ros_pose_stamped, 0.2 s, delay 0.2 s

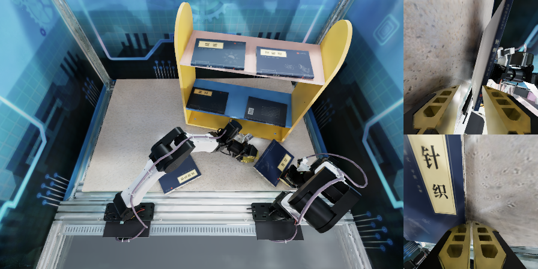R 138 -361 12, 26 33 -91, -57 -71 -42, 0. L 226 -238 39, -38 -84 -37, -5 -38 92, 35. Camera -113 1 849, 50 0 -86, 0 -100 -1
right_pose: {position: {x: 0.1381, y: -0.3607, z: 0.0123}, orientation: {x: -0.922, y: 0.323, z: -0.070, w: 0.201}}
right_gripper: {position: 0.0000}
left_pose: {position: {x: 0.2258, y: -0.2378, z: 0.0389}, orientation: {x: 0.818, y: -0.129, z: -0.150, w: 0.539}}
left_gripper: {position: 0.0350}

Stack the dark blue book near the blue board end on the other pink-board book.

right_pose: {position: {x: 0.1410, y: -0.3509, z: 0.0138}, orientation: {x: -0.918, y: 0.318, z: -0.074, w: 0.226}}
left_pose: {position: {x: 0.1973, y: -0.2592, z: 0.0860}, orientation: {x: 0.755, y: -0.181, z: -0.154, w: 0.611}}
left_gripper: {position: 0.0426}
